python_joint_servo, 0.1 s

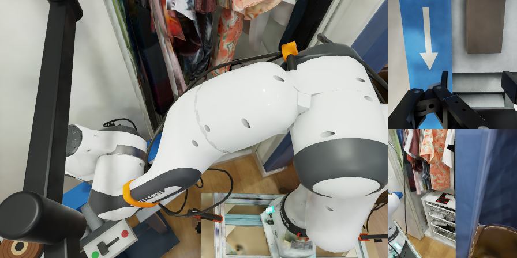R joints 71 12 14 -122 -8 132 -36, 555 -55 186, -3 -2 -100, -59 81 0, 68. Camera 322 146 968, 1 -45 -89, -100 -2 0
arm.servo_j([1.239, 0.206, 0.244, -2.136, -0.135, 2.304, -0.630])
arm.gripper.move(0.068)

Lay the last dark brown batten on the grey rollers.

arm.servo_j([1.182, 0.073, 0.232, -2.315, -0.070, 2.391, -0.752])
